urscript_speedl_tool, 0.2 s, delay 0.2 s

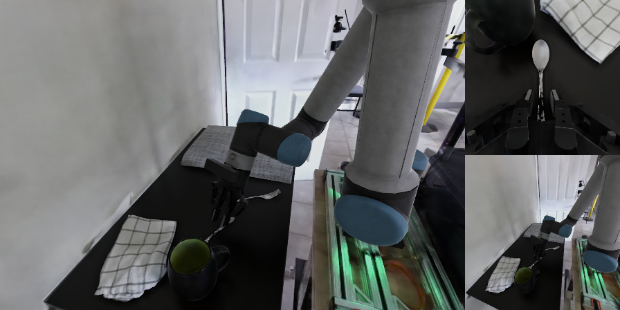R -46 487 439, -33 87 -37, -74 0 67, 26. Camera 533, -1 54 84, 100 3 0

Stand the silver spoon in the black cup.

speedl(in_tool([-0.005, -0.001, 0.008, 0.03, 0.03, -0.01]), a=5)
rq_move(176)
